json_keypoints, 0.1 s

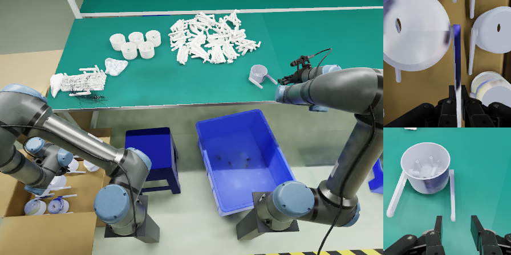R 641 -459 91, 61 27 -75, 43 -90 2, 36. L 299 727 -224, 0 -1 -100, 100 3 0, 7. Camera -192 38 1005, 52 -1 -86, -3 -100 -1
{"right": {"points": [567.6, -491.9, 180.4, 628.6, -433.9, 90.5, 652.4, -484.4, 91.4]}, "left": {"points": [298.9, 728.3, -103.9, 312.5, 727.8, -223.9, 285.3, 727.1, -223.9]}}

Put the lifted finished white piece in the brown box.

{"right": {"points": [574.8, -488.3, 173.3, 635.3, -430.4, 83.0, 659.1, -481.0, 83.8]}, "left": {"points": [300.3, 726.0, -119.3, 310.2, 728.0, -239.2, 290.2, 727.5, -239.2]}}
